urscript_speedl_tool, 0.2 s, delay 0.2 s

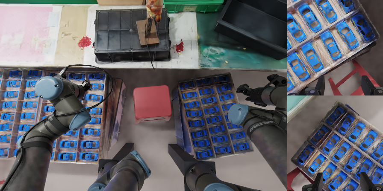R 523 714 134, 9 97 22, 75 8 -66, 59. L -327 703 139, -9 98 15, 55 -8 83, 59. Camera 758, -2 98 18, 100 2 0

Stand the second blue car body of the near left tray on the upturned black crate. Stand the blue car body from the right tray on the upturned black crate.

speedl(in_tool([0.069, 0.070, 0.266, -0.11, -0.16, 0.45]), a=5) # right
rq_move(82) # right
speedl(in_tool([0.057, -0.004, 0.267, 0.16, -0.20, -0.67]), a=5) # left
rq_move(82) # left
